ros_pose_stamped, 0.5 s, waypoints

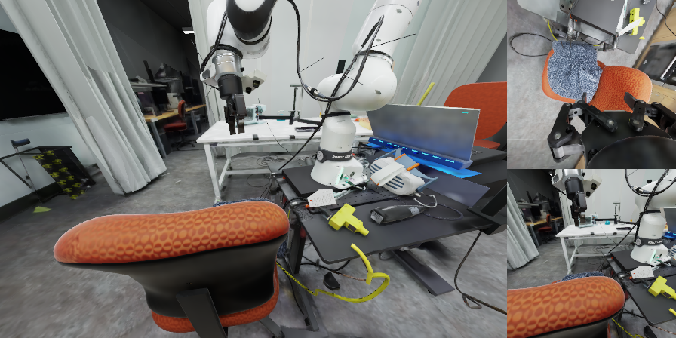R 10 379 239, -27 -3 -96, -93 -25 27, 87. Camera -469 408 364, 87 -14 -48, -19 -98 -5
pose: {position: {x: 0.0100, y: 0.3792, z: 0.2388}, orientation: {x: 0.785, y: -0.604, z: -0.099, w: 0.093}}
gripper: {position: 0.0873}

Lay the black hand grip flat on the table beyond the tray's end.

pose: {position: {x: -0.0329, y: 0.3495, z: 0.2212}, orientation: {x: 0.846, y: -0.528, z: -0.014, w: 0.070}}
